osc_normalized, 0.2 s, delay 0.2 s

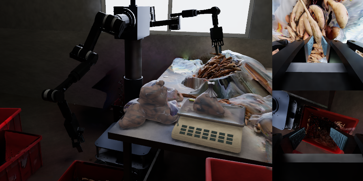R 17 -773 -128, 13 25 -96, 37 -91 -19, 68. L 689 337 256, 22 -19 -96, 81 58 7, 23. Base. Camera 707 -1780 641, -31 89 -34, 94 34 0

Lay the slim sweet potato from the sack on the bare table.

[0.000, 0.000, 0.000, 0.000, 0.000, 0.000, -0.66, 0.000, 0.000, 0.000, 0.000, 0.000, 0.000, 0.59, 0.000, 0.000, 0.000]
